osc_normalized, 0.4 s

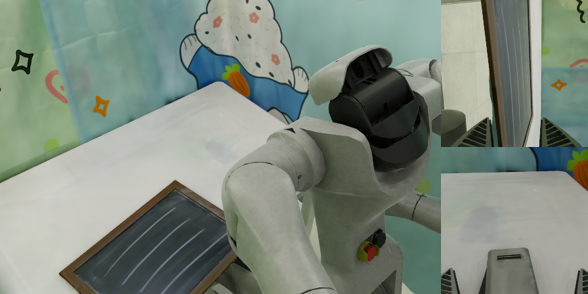R 339 -191 26, 88 -6 -46, -7 -100 0, 118. L 84 193 46, 96 -7 -26, 26 -2 97, 49. Camera -311 523 961, 57 -47 -67, -64 -77 0

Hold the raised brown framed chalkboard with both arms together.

[-0.115, 0.000, 0.210, -0.002, -0.076, -0.004, -1.00, 0.223, 0.000, -0.175, -0.013, -0.202, 0.014, 0.17]
